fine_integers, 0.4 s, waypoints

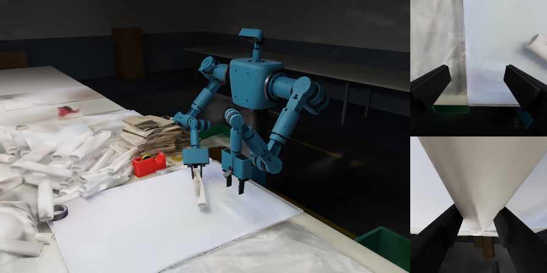R 378 -19 68, 26 49 -83, -90 43 -3, 37. L 464 414 221, -1 0 -100, 1 -100 0, 72. Camera 1339 1476 951, -53 -78 -34, -83 56 0
37791,-1867,6837,-14019,21951,3887,3722,46436,41421,22074,31387,145,-93,7200

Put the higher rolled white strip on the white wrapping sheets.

36138,589,5827,-13942,21811,4355,2642,46543,41230,22168,31385,147,-84,7200
